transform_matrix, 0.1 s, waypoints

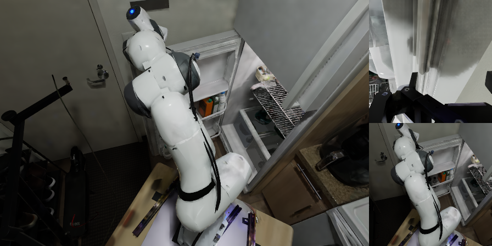R 634 542 331, 56 2 -83, 49 80 35, 88. Camera -197 1 950, 54 26 -80, 44 -90 0
matrix: -0.666 0.493 0.560 0.634 0.604 0.797 0.017 0.542 -0.438 0.349 -0.828 0.331; gripper: 0.088

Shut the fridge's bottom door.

matrix: -0.677 0.503 0.537 0.637 0.612 0.790 0.031 0.562 -0.409 0.350 -0.843 0.323; gripper: 0.087
